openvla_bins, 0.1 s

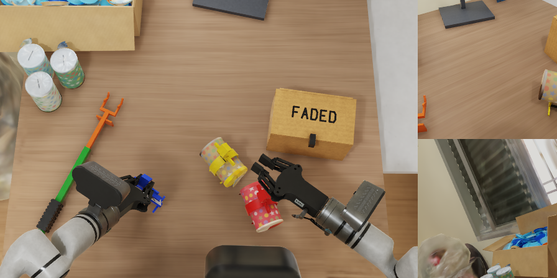R 100 49 1137, -79 -57 21, 56 -56 61, 20. L -132 90 1219, 39 -31 87, 83 52 -19, 20. Camera 1324, 0 -34 -94

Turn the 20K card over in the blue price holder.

128 128 128 128 128 128 82 133 120 125 124 129 131 0
